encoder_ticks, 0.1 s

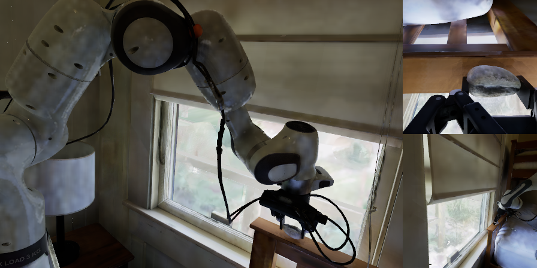R joints -46 34 26 -111 -5 157 -36, 653 -219 132, 31 9 -95, -26 97 1, 59. Camera -21 -592 560, 61 76 -22, 79 -61 9
1526,2435,2344,787,1988,3840,1642,59

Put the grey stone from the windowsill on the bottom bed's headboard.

1532,2452,2339,792,1983,3863,1643,19
